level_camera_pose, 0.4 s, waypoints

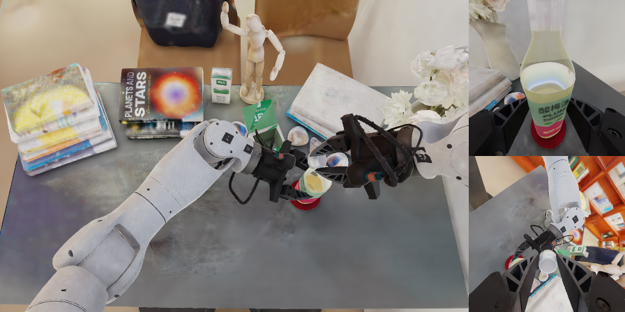R 163 577 198, -63 76 16, -40 -49 78, 29. L 189 766 203, 87 43 -23, -26 0 -97, 60. Camera 866, 0 94 34, 100 -1 0
R541644299437576516460451578029 L547692301587543477474500403060

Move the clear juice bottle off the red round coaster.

R545644298460591511419459543017 L547692301587543477474500403041
